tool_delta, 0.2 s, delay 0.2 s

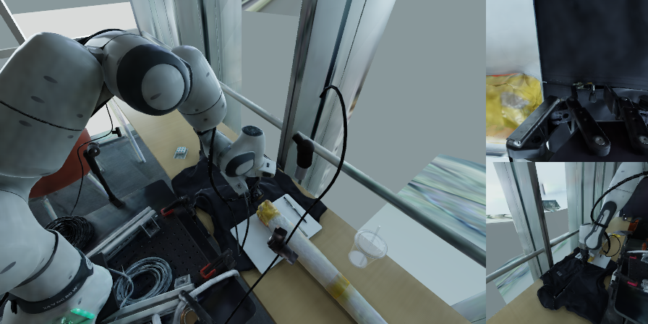R 30 762 584, -1 100 0, -56 0 83, 40. Camera 804, 0 69 72, 100 0 0

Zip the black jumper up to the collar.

R500500500500500500469
